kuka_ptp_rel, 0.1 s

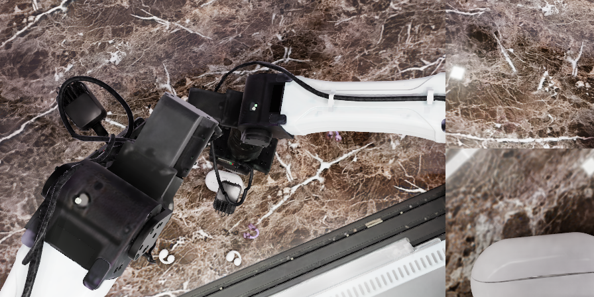R joints 62 137 109 -57 -16 -82, 214 30 14, -19 22 -96, 65 76 4, 0. L joints -54 94 90 -71 -30 -67, 270 169 224, 53 10 -84, 28 -96 6, 40. Camera 124 88 753, 17 -7 -98, -38 -93 0

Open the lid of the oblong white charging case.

R: PTP_REL {A1 -0.30, A2 -0.11, A3 1.35, A4 -2.46, A5 -0.54, A6 -0.08}
L: GRIP(40.5)
